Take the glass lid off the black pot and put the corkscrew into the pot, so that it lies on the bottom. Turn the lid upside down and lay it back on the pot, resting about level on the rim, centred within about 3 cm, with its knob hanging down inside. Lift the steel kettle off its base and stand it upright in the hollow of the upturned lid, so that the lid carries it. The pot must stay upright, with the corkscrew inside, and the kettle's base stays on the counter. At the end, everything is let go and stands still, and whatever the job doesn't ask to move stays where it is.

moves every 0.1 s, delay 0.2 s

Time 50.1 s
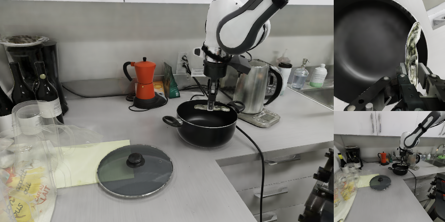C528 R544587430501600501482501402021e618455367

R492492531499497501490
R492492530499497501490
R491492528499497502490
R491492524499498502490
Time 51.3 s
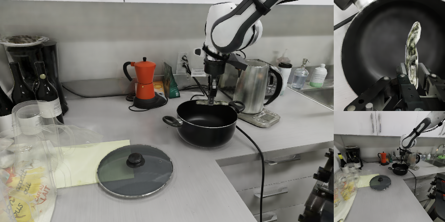C528 R547592445502600500489500401021e616461375

R486491505
R486490505
R486489505
R488491503
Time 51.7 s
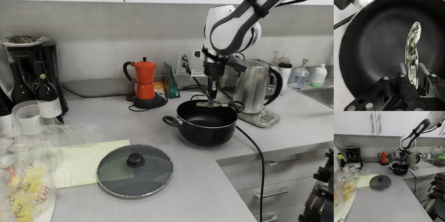C528 R547593445502600500490500401021e615462376

R492494501
R496497499
hold
R502501499
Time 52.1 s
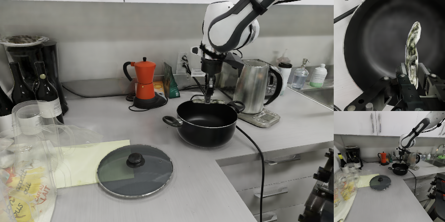C528 R543591447500600501490501401021e615462376

R502501499
R502501499
hold
hold
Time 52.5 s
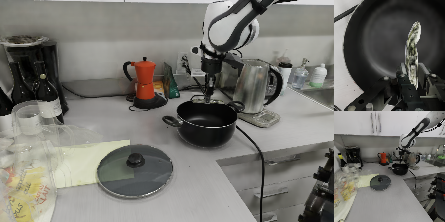C528 R544591447500600500489500401021e615462376

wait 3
R500509500
R500519500
R501533500
R500544502
R498541503
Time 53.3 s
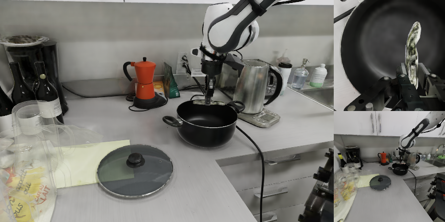C528 R545594446501600499490499401021e614464377

R498544504
R497544505
R496536505
R496534505
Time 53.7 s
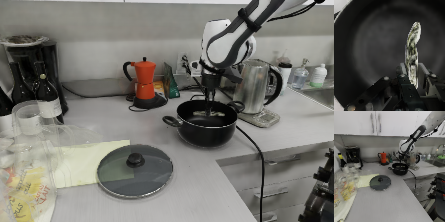C528 R545607445502600499490499401021e611470380

R495530505
R495527505
R495524505
R496520505
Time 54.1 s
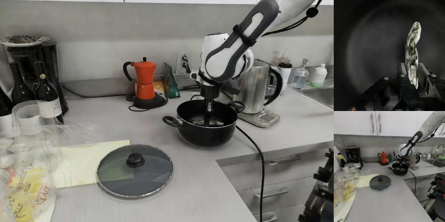C528 R545616445502600499490499401021e608475383

R496516504
R496513504
R496512504
R496509503
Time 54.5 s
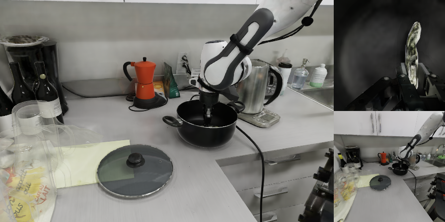C528 R545622446502600499489499401021e606479385

R496509503
R497509503
R497508503
R497506503
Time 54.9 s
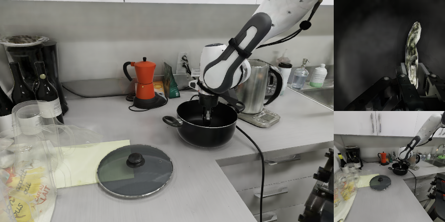C528 R545624446502600499490499401021e606481386

R497504503
R497502503
R497501503
R498501502501500502523
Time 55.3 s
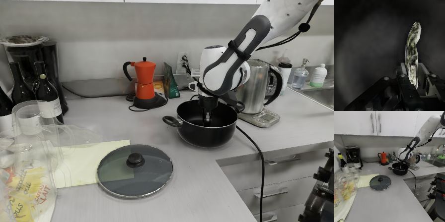C528 R545625446501600499489499401021e605482386

R499501501501500501523
R500501500500500500523
R501501499500500500515
R501501499500500500506
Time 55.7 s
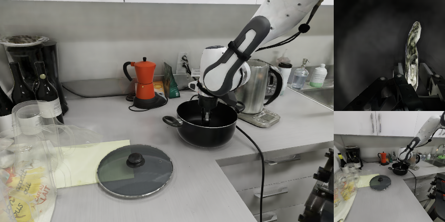C528 R544626447500600500489500401038e605482386

hold
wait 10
R501488499
R500476499
R500455499500500500504
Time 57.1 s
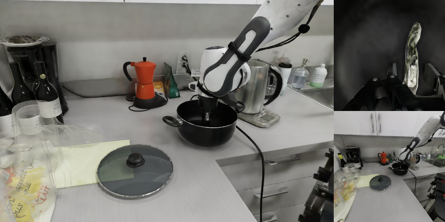C528 R544626447500600500489500401044e606481386

R502437498
R505422495499500499507
R507413493
R504412487498496498506
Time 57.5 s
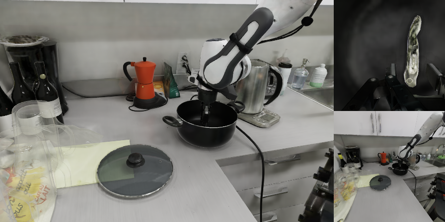C528 R542614449498600502489502401048e608475383

R500414482498493497500
R490423472498487497506
R481431466499481497500
R474443461500476497506
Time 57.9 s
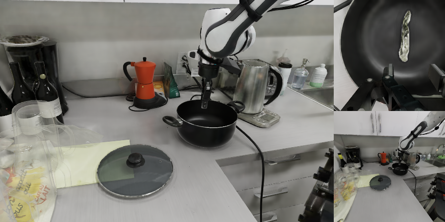C528 R539589446498600500495500400055e614464377

R470451461501474497500
R470464464501474496506
R470473469502475496500
R478483480502480496500
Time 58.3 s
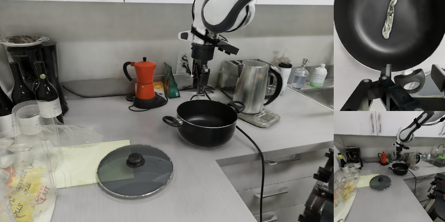C528 R529574434496600499520500402061e617458370

R478493482502480496500
R476499482502479496500
R479502486502483496500
R474507484502482496500
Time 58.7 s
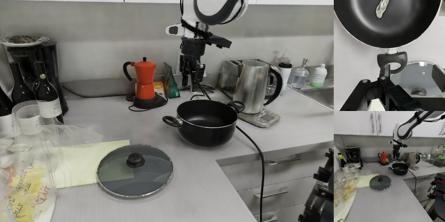C528 R521571425497600499541500409064e615457368

R471510483502480496500
R474509486502482496500
R471511484502482497507
R469512483502480497507
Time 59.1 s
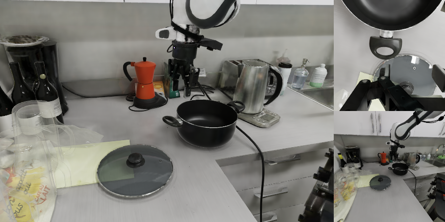C528 R513573417497600498557500418064e612460368

R473511487502483497505
R470512485502482497500
R468514484502480497500
R472512487503482497500
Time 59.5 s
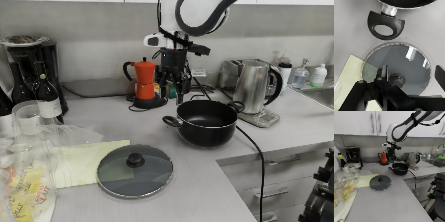C528 R505577410497600498571501430071e607464368

R470513485503481497500
R468514484503480497500
R471512487503483497500
R469513485503482497505
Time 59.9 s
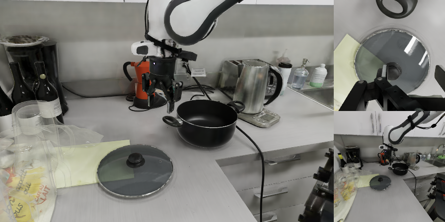C528 R497581403497600498584501446070e602468368

R468514484503481497505
R470512487503483497500
R472512488503484497500
R474510491503486497500
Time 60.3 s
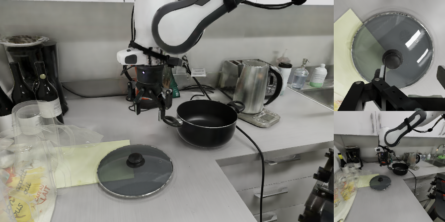C528 R488584395497600498593502462075e597474368

R477509494503488497500
R480507496503490497500
R484506498503492497500
R487505500503493498500
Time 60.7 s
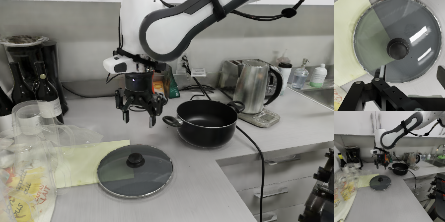C528 R482587390498600498597501475075e593479367

R489504501503494498500
R490503501503495498500
R490503501503495497500
R490503500503495497500
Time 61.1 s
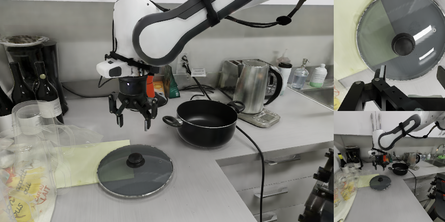C528 R479589389498600497598502481075e591483367

R491503500503496497500
R494502502503497497500
R496501504504498497500
R498501506504499498500
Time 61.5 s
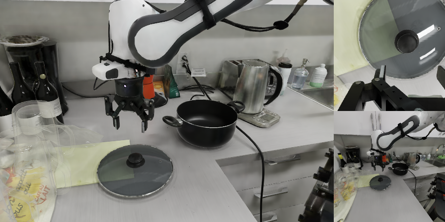C528 R477589387498600497599501485075e590485366

R498500506504500498500
R498500506503500498500
R499500504503500498500
R498500503
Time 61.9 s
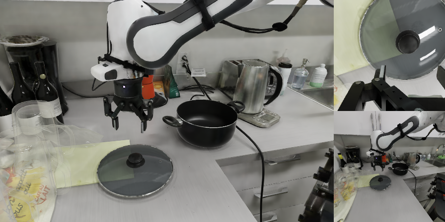C528 R477589388499600498599501487075e589486366

hold
hold
hold
hold
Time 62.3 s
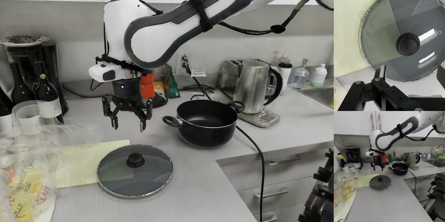C528 R476590388500600500599500487075e588487366

hold
hold
hold
hold
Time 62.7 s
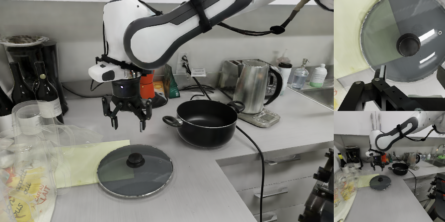C528 R476590389500600500599500486075e588487366

hold
R503510500
R504520500
R505534501
R506545501
R504543500
R503542500
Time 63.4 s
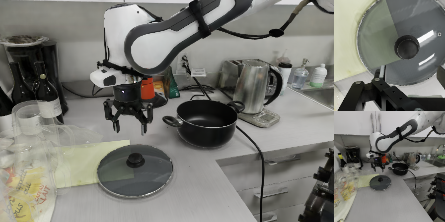C528 R478596389501600500599499486075e587490366

R502536500
R501531500
R500521499
R499518499
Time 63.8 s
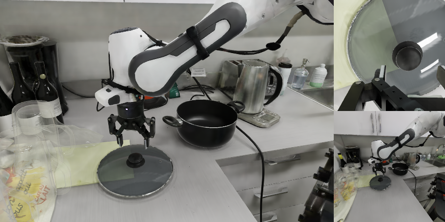C528 R479608389502600500599498486075e586494367

R498515499
R497515500
R497515500
R497514500
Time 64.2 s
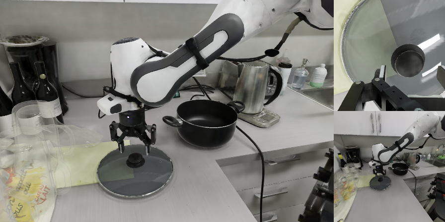C528 R480612389502600500599498486075e585497367

R496511501
R495510501
R495510501
R495510501
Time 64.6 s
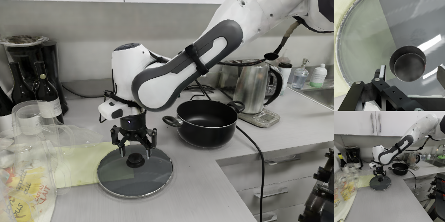C528 R480615389502600500599498486075e585498367

R495509501
R494506501
R494504501
R494503501
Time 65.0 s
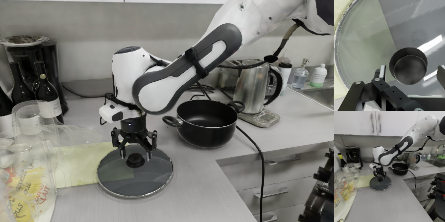C528 R480617389502600500599498486075e584499367

R495503501500500502460
R495503501500500502460
R496503501500500502460
R497502500500500501460
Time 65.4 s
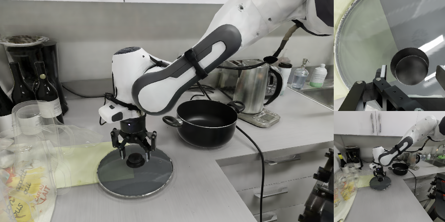C528 R480617389501600500599499486063e584500367

R499501500500500501460
R500501500500500500460
R501501500500500500460
R501501500499500500460
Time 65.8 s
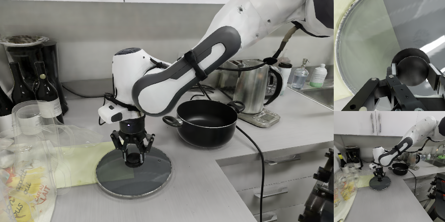C528 R479618389500600500599500486046e584500367

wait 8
R501493499
R501485499
R501473499
R501461498
R501439497
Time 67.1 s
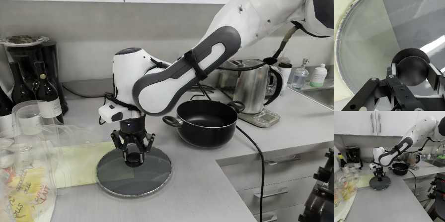C528 R479618390500600500599500486046e584500368

R501419496
R503426495
R507418495
R510416495500498498490
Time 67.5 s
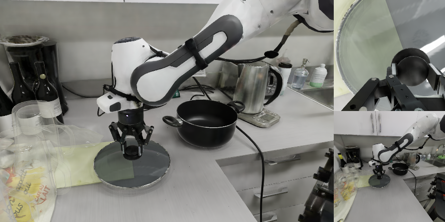C528 R477606391498600500599502485046e586495368

R517418508500491498490
R522419521499483498490
R528432530499479498490
R531446534499477499490
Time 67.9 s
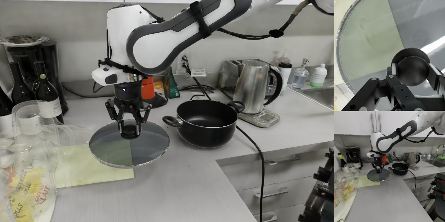C528 R477588394499600501600501491046e590487368

R529459527499479499490
R532467522499479499490
R535469519499478498490
R534470516499480499490
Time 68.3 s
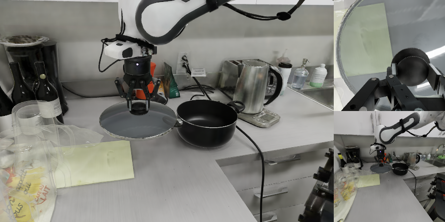C528 R483579407499600501599501511046e595481373

R539470517500479499490
R543471517500479499490
R544472516500479499490
R547475515501480500490
